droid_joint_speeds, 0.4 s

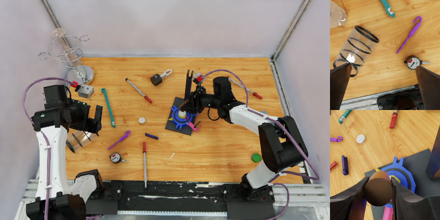R joints 21 92 50 13 -41 -2, 345 -56 132, 38 84 -38, 81 -50 -31, 32. L joints 14 57 62 -63 16 25, 218 325 204, 55 -15 -82, -26 -97 1, 93. Camera -163 7 962, 50 3 -86, 2 -100 -2

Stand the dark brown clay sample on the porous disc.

[0.03, 0.00, 0.00, 0.00, 0.03, 0.00, 1.00, 0.00, 0.00, 0.00, 0.00, 0.00, 0.00, 0.00]
